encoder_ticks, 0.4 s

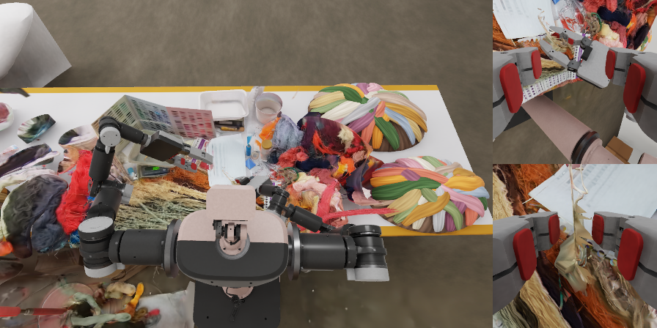R joints -87 101 -157 88 -12 -59 -153, 432 36 71, 40 52 -76, 68 -72 -13, 49. L joints -136 -75 110 -99 -74 104 -54, 412 159 334, 1 -70 -71, 0 -71 70, 91. Camera -170 -33 1473, 46 0 -89, 2 -100 1
1060,3194,265,3046,1907,1375,304,49,504,1192,3297,919,1205,3233,1436,91

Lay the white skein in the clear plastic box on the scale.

1062,3199,266,3040,1896,1377,304,16,504,1192,3297,919,1205,3233,1436,92
